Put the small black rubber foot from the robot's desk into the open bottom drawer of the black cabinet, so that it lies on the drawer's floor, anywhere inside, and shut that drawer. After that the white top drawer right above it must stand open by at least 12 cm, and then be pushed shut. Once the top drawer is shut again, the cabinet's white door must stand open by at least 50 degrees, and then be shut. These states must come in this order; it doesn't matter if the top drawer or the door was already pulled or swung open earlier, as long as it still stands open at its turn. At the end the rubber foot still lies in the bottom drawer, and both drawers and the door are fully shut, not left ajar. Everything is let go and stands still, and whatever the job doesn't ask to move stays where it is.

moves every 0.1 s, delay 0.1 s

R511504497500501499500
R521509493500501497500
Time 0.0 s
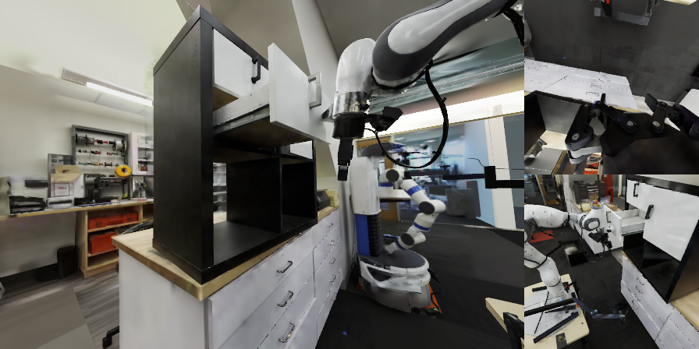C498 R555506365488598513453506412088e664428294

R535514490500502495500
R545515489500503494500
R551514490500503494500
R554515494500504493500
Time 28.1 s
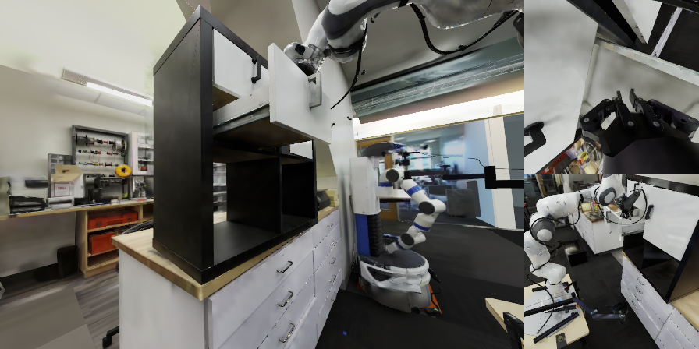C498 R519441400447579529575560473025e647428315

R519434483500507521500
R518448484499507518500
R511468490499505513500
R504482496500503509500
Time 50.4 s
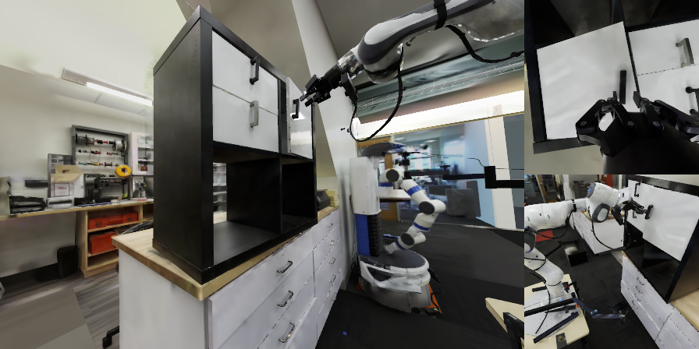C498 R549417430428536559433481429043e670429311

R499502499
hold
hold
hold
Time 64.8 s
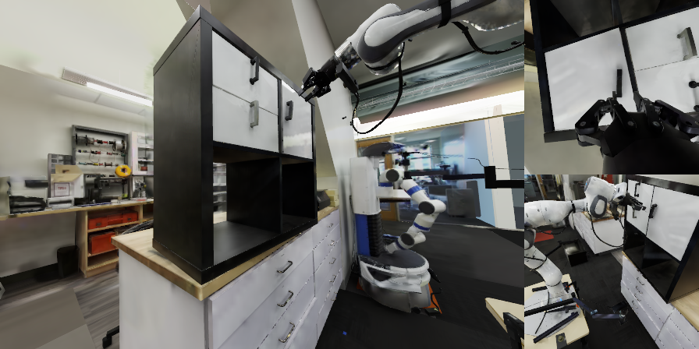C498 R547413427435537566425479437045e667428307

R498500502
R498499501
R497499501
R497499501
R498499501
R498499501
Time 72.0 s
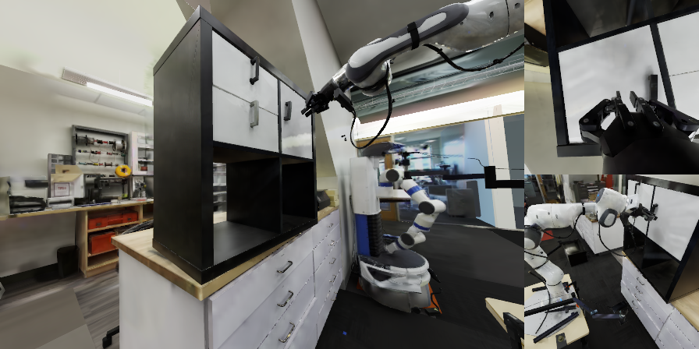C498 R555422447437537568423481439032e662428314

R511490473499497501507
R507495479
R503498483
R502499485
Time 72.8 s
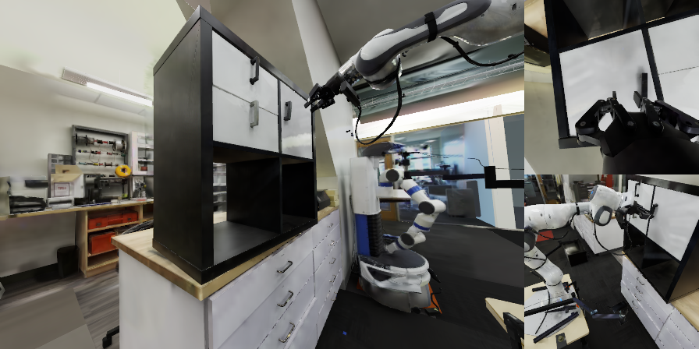C498 R558419441435537566425480437044e668428311

R502500498
hold
R498501502
R497500502
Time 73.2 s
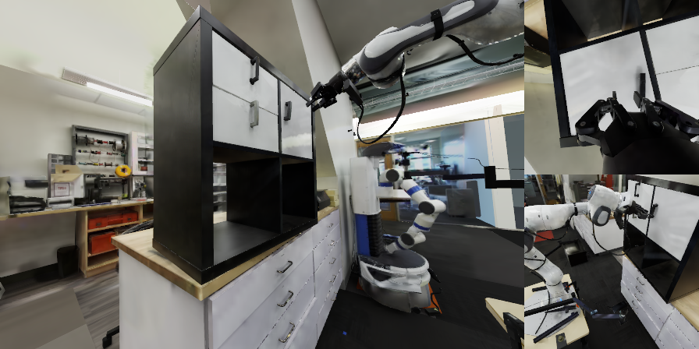C498 R559419439434537566425479437044e670429311

R498499502
R498499503
R498499503
R498499503
R499498503
R499498503
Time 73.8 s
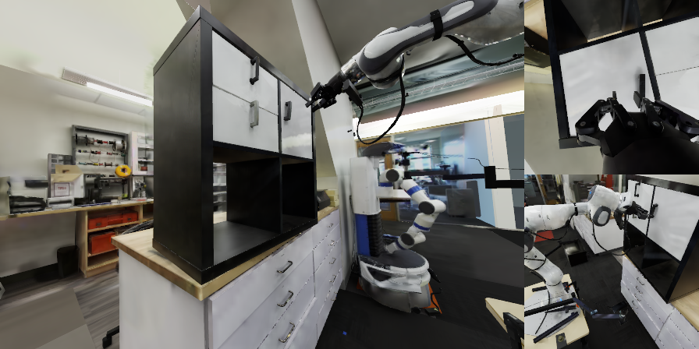C498 R558420439435538565425480437044e670429311

R500497503
R500497502
R500497502
R500498502
hold
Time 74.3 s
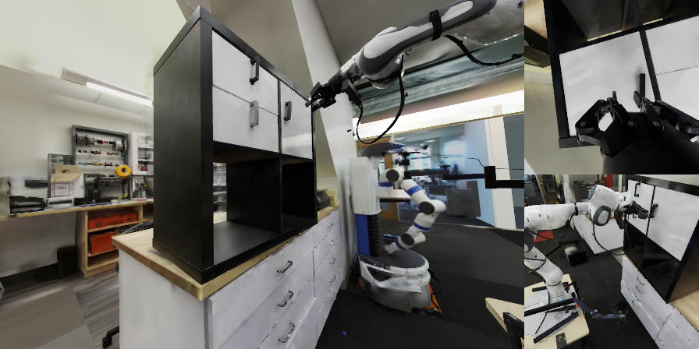C498 R558419439435538566425480437044e669428311

hold
hold
hold
hold
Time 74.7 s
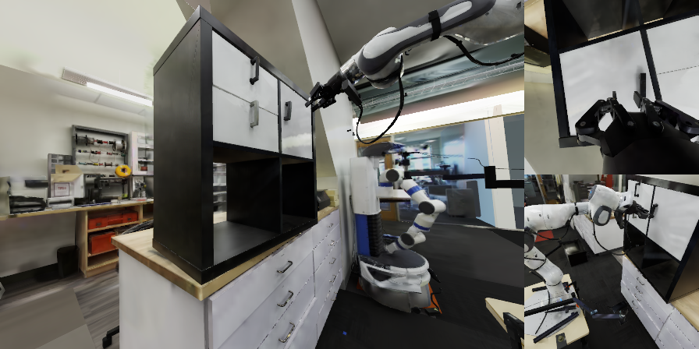C498 R558419440435538566425480437044e669428311

hold
hold
hold
hold
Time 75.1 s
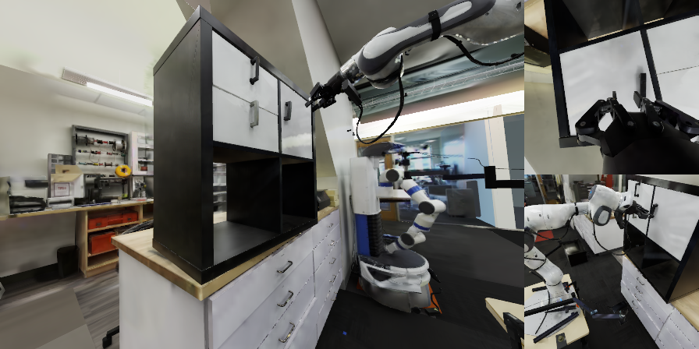C498 R558419440435538566425480437044e669428311

hold
hold
hold
hold
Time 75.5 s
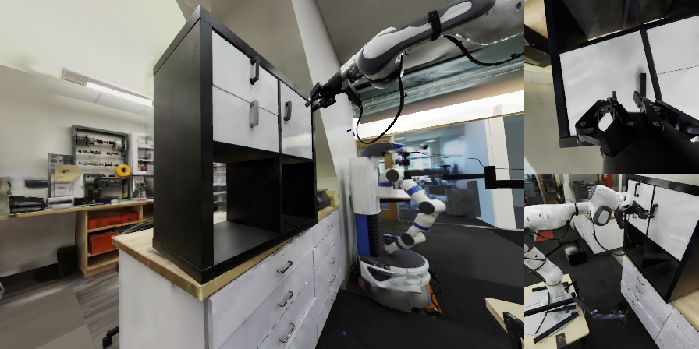C498 R558419440435538566425480437044e669428311

hold
hold
hold
hold
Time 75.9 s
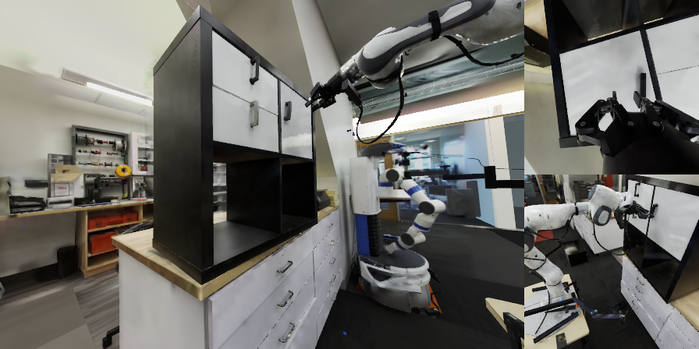C498 R558419440435538566425480437044e669428311

done
